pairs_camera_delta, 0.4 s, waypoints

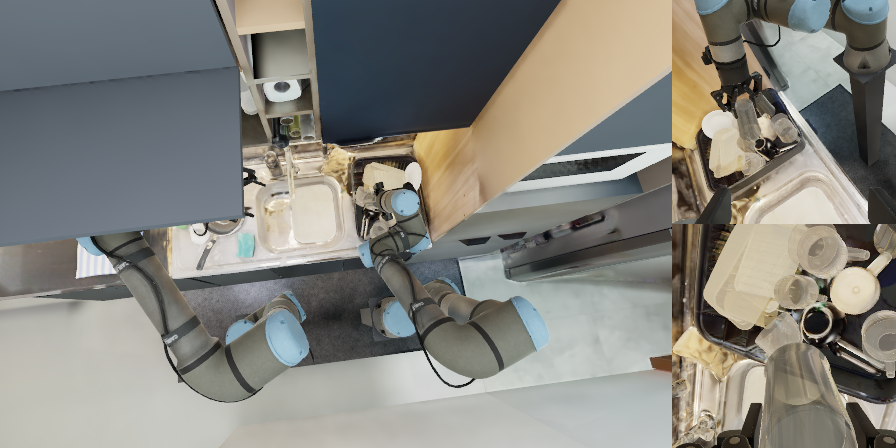R 160 -86 1302, -13 -7 99, 29 95 10, 57. L -218 -66 968, 69 22 69, -37 93 7, 88. Camera 1572, 0 -25 -97

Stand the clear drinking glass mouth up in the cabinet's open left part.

R: position x=-193 y=-10 z=-154 rotation rx=+28.4 ry=-22.9 rz=-20.0 grip=-41 | L: position x=+0 y=+0 z=+0
